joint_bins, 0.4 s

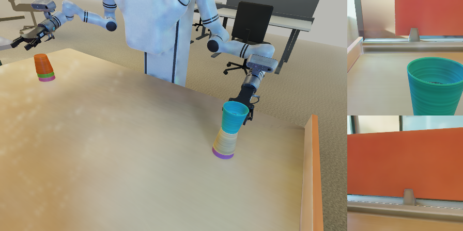R joints -10 121 -56 -103 -102 -59 119, 425 -329 216, 93 25 -27, 25 -97 -2, 64. L joints 13 -111 13 63 98 86 -88, 249 540 127, 92 0 -39, 0 -100 0, 64. Camera 852 616 513, -73 -37 -58, -50 86 8

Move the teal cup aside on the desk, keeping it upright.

128 128 128 128 128 128 128 255 114 127 133 127 135 114 124 255
